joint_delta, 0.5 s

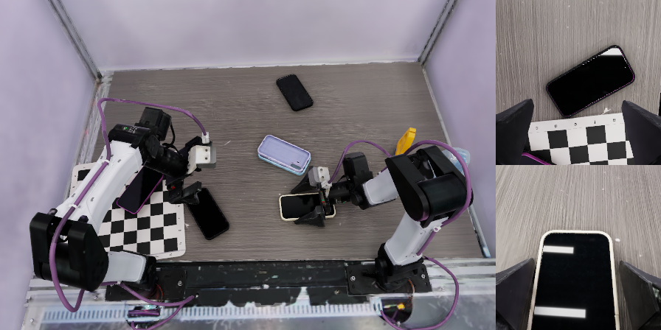R joints 14 98 21 25 -72 -50, 202 -94 18, -5 97 -24, 100 5 0, 89. L joints -15 75 62 -63 40 70, 215 163 144, 0 -66 -75, -100 -1 1, 89. Camera -202 12 948, 50 3 -86, -2 -100 -4

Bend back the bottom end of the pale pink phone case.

R500487506479500501472 L500500500500500500501
